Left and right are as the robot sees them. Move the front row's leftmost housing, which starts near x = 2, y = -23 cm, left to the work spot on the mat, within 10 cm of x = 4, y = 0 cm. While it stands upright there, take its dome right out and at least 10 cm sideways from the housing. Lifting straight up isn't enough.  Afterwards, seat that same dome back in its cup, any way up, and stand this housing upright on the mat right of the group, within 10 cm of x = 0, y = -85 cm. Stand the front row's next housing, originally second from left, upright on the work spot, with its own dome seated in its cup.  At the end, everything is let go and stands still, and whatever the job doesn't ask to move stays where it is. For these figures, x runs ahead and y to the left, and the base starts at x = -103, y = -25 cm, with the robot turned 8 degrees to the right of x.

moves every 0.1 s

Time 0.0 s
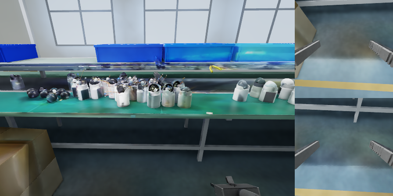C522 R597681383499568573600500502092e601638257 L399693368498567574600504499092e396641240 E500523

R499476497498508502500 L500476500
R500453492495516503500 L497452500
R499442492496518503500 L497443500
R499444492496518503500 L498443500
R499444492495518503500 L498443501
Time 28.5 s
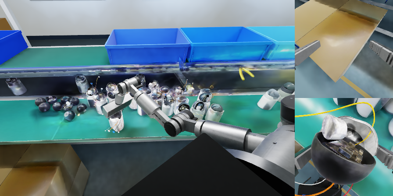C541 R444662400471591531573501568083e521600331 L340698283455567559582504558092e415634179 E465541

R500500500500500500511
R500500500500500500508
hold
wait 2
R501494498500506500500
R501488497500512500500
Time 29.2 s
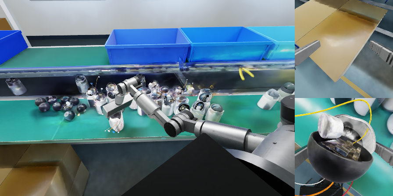C541 R445662400473591532578501563093e520600331 L340698283455567559582504558092e415634179 E465541

R501486496500513500500
R501485496500513500500
R502486496500514500500
R502486496500514500500
R500492498500507500500
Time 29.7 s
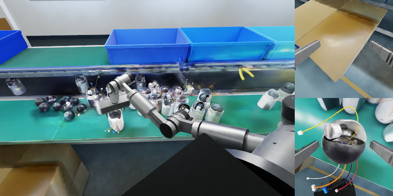C541 R446655398481591537591501542093e516598328 L340698283455567559582504558092e415634179 E465541

R499497500
hold
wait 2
R501497501
R502495501
R502497501
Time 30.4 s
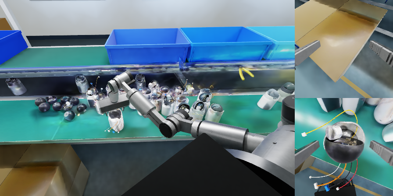C541 R446653398481591538591501542093e516597328 L340698283455567559582504558092e415634179 E465541

hold
hold
hold
R500500500500500500460
R500500500500500500460
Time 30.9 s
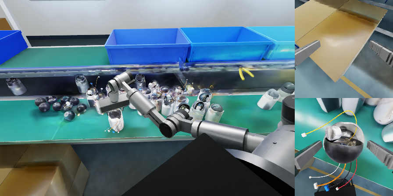C541 R446653398481591538591501542077e516597328 L340698283455567559582504558092e415634179 E465541

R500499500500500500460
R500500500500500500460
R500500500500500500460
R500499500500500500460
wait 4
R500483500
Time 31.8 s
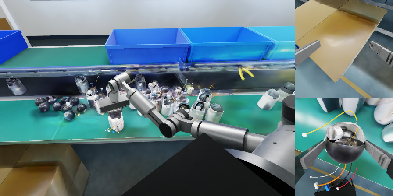C541 R446652398482591537591501542071e516597328 L340698283455567559582504558092e415634179 E465541

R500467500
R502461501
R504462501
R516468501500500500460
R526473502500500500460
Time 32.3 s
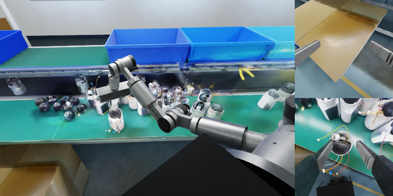C541 R451634398482591538591501542036e515593331 L340698283455567559582504558092e415634179 E465541

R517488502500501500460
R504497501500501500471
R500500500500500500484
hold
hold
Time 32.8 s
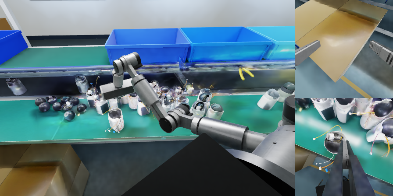C541 R454632399482591538591501542000e516594331 L340698283455567559582504558092e415634179 E465541

hold
R496504500500500500540
R493509500500500500540
R491511499500500500540
R491511499500500500540
R491510499500499500540
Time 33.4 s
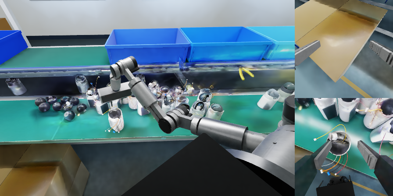C541 R450637399482591538591501542054e515594331 L340698283455567559582504558092e415634179 E465541

R494507500500499500540
R495508500500500500531
R495511500500500500518
R496512499500500500505
R496510499e497500494
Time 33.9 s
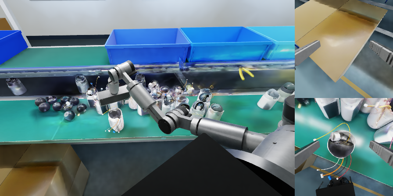C541 R448642399482591538591501542092e515594330 L340698283455567559582504558092e415634179 E465541

R496510500e496500494
R496509499
R498506499
R499506500
R500507500
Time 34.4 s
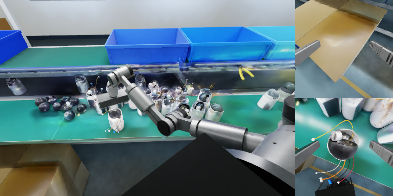C541 R446646399482591538591501542092e514595328 L340698283455567559582504558092e415634179 E465541

R500506500
R500506500
R500505500
R500504500
R500504500
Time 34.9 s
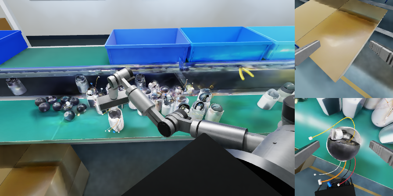C541 R446649398481591538591501543092e514596328 L340698283455567559582504558092e415634179 E465541

R500504500
R500504500
R500504500
R500504500
R500504500e497500495
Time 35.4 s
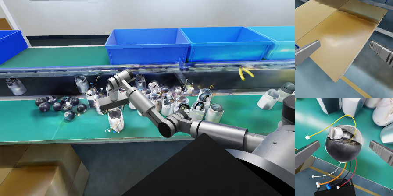C541 R446651399482591538591501542092e515596327 L340698283455567559582504558092e415634179 E465541

R500504500e497500495
R499504499
R500503499
R500503500
R500502500
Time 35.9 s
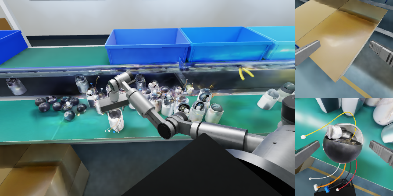C541 R446653399482591538591501542092e514597326 L340698283455567559582504558092e415634179 E465541

hold
hold
hold
hold
R500500500500500500460
R500500500500500500460
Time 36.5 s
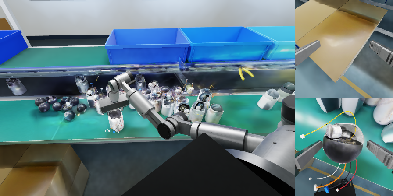C541 R446653399482591538591501542077e514597326 L340698283455567559582504558092e415634179 E465541

R500499500500500500460
R500499500500500500460
R500500500500500500460
R500500500500500500460
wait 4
R500483500
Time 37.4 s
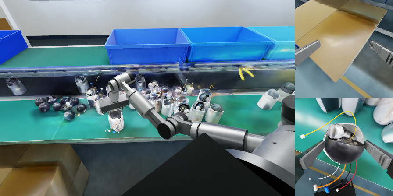C541 R447653398482591537591501542072e514596326 L340698283455567559582504558092e415634179 E465541

R500467500
R502461501
R505462501
R516468502
R526474503
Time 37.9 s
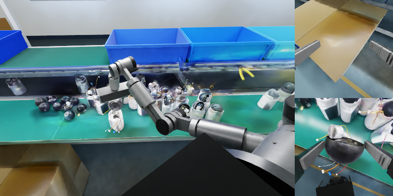C541 R451635399482591538590500543072e513593328 L340698283455567559582504558092e415634179 E465541

R517487502
R504497500
hold
hold
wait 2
R504499501e502502500
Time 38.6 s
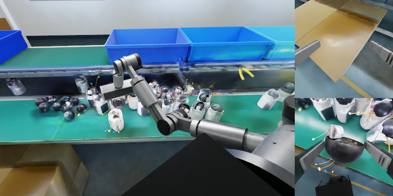C541 R454633399482591538591501542072e514595328 L340698283455567559582504558092e415634179 E465541

R516499504500499500490e506508499
R533500507499499501490e511515497
R548502508e515521496
R559503507e519523495
R565504505e520523494
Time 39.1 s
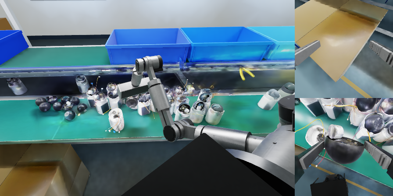C541 R476633402480591537590502544072e520603326 L340698283455567559582504558092e415634179 E465541

R563505502e519521493
R553504500501502499490e515516494
R533503499e510510496
R513501499e504503499
R503500500
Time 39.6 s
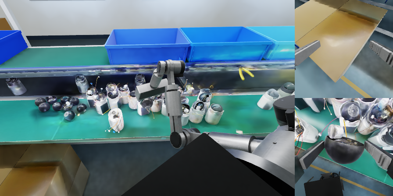C541 R495635403482591538591501542072e526610324 L340698283455567559582504558092e415634179 E465541

hold
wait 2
R495500500e499498501
R482500501499499500490e495494502
R466500502e490489504
R453500502500499501490e488486505
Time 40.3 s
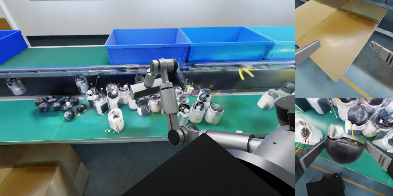C541 R485635403481591537591502542072e524607326 L340698283455567559582504558092e415634179 E465541

R445501500e486483505
R441501497500499501490e484480505
R442502494e483479505
R447504492e484479505
R454505492501500499490e486480504
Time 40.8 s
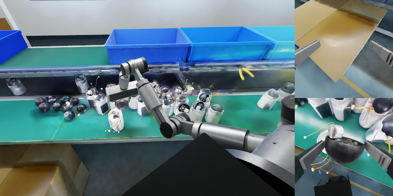C541 R456637401480591537590502543072e516598328 L340698283455567559582504558092e415634179 E465541

R464505493e488482503
R475503494501501499490e491486502
R486501496e495491501
R495500499e498496501
hold
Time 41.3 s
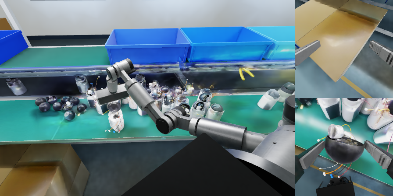C541 R447639398482591538591500542072e513593329 L340698283455567559582504558092e415634179 E465541

hold
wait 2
R500506500
R499511500
R500512500
R500511500
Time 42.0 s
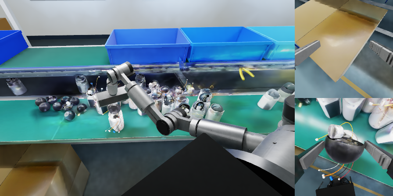C541 R446643398482591538591501542072e513594328 L340698283455567559582504558092e415634179 E465541

R500510500
R500509500
R501507500
R500506500
R500506500
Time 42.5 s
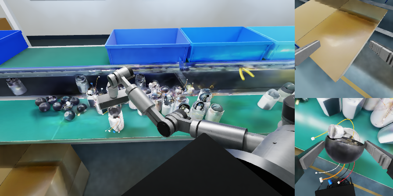C541 R446647398482591538591501542072e514595327 L340698283455567559582504558092e415634179 E465541

R500506500
R500505500
R500505500
R500505500
R500504500
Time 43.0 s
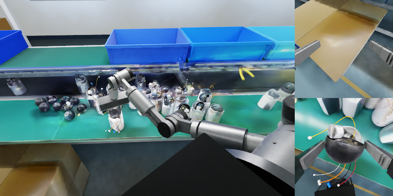C541 R446650398482591538591501542072e514596327 L340698283455567559582504558092e415634179 E465541

R501504500e497500495
R500504500e497500495
R499504499
R500503500
R500503500
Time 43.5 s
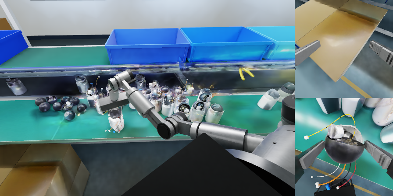C541 R446652399482591538591501542072e514596326 L340698283455567559582504558092e415634179 E465541

R500504500
R501504500
R501504500
R500503500
hold
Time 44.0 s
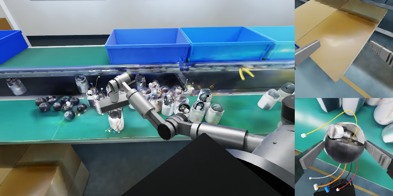C541 R446654398481591538591501543072e514597326 L340698283455567559582504558092e415634179 E465541

hold
hold
hold
R500500500500500500521
R500500500500500500521
R500499500500500500517
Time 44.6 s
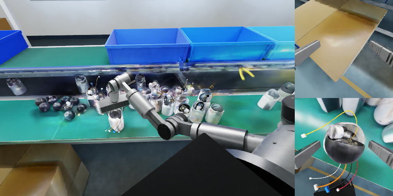C541 R446654398481591538591501543090e514597326 L340698283455567559582504558092e415634179 E465541

hold
hold
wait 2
R500500498
R500501497500499500500
R500502499
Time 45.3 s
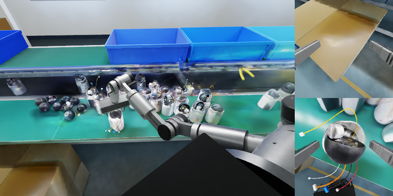C541 R447654398481591538590501543092e514598325 L340698283455567559582504558092e415634179 E465541

R500503501
R499503501
R499503501
R499503501
R499503502
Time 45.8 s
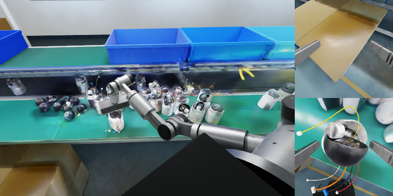C541 R446656398481591538590500543092e514598326 L340698283455567559582504558092e415634179 E465541

R499503502
R499503501
R499503501
R499503502
R499503502
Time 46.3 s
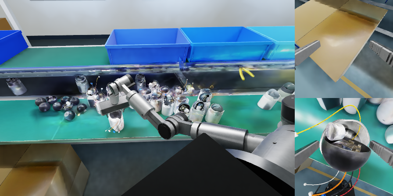C541 R446658399481591538590500543092e514597326 L340698283455567559582504558092e415634179 E465541

R499503501
R499503501
R500503502
R500503502
R499503501
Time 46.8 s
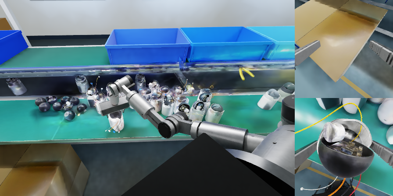C541 R445660400481591538590500543092e515597327 L340698283455567559582504558092e415634179 E465541

R499503501
R499503502
R499503502
R499503501
hold
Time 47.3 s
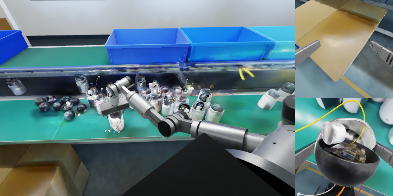C541 R445662401481591538590500543092e515596328 L340698283455567559582504558092e415634179 E465541

hold
hold
hold
R500500500500500500460
R500499500500500500460
R500499500500500500460
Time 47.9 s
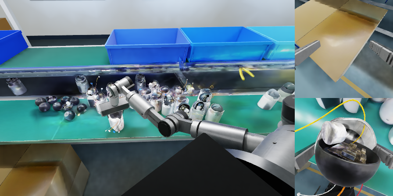C541 R445662401481591538590500543084e515596328 L340698283455567559582504558092e415634179 E465541

R500500500500500500460
R500500501500500500460
hold
hold
hold
hold
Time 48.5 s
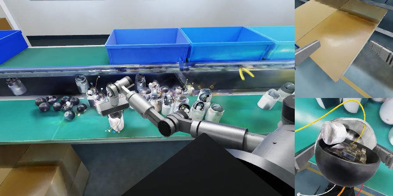C541 R445662401481591538590500543084e515596328 L340698283455567559582504558092e415634179 E465541

R513483500
R526466500
R536466500499502500490
R540468501
R542469501
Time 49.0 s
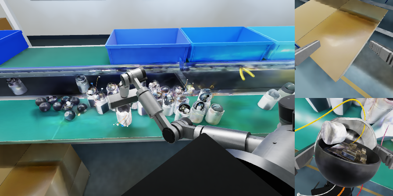C541 R461647401482591537591501542084e519603326 L340698283455567559582504558092e415634179 E465541

R542470501500501500490
R542469501500502500490
R541469501
R541469501500502500490
R542468502
